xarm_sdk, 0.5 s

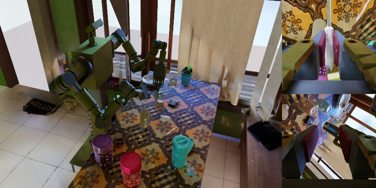R 452 -51 342, 0 87 -50, -51 43 75, 31. L 476 91 272, 0 -45 -89, 97 -22 11, 10. Camera 909 -1476 1345, -28 78 -56, 94 34 0
right.set_servo_cartesian([452.4, -51.0, 342.4, 123.6, 26.0, -163.6])
right.set_gripper_position(317)
left.set_servo_cartesian([475.6, 91.2, 271.8, 173.1, 25.7, 74.3])
left.set_gripper_position(106)

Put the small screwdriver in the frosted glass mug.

right.set_servo_cartesian([452.4, -51.0, 342.4, 123.5, 26.1, -163.7])
right.set_gripper_position(348)
left.set_servo_cartesian([451.0, 42.3, 296.0, 180.1, 29.9, 89.4])
left.set_gripper_position(0)
